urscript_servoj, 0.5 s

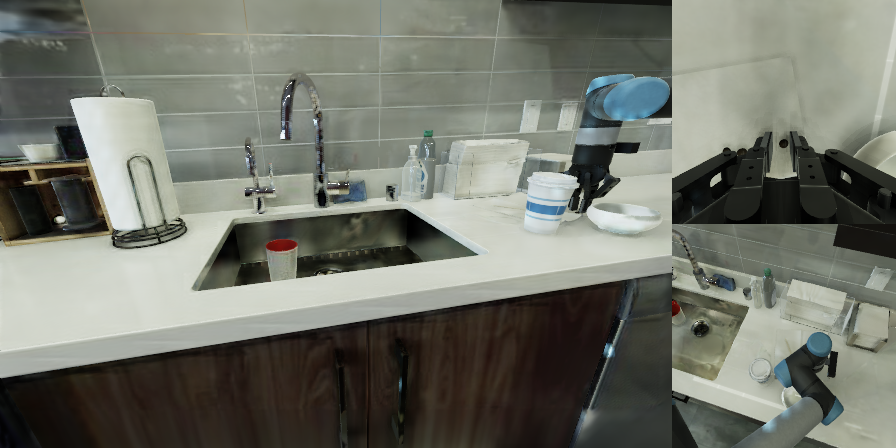R joints -232 -73 105 -122 -90 50, 447 -361 27, 0 -1 -100, -98 22 0, 18. Camera 135 530 239, 84 -43 -33, -47 -88 -4
servoj([-4.0555, -1.2709, 1.8300, -2.1361, -1.5739, 0.8758])
rq_move(202)

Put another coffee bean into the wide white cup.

servoj([-4.0589, -1.2693, 1.8379, -2.1415, -1.5715, 0.8736])
rq_move(207)
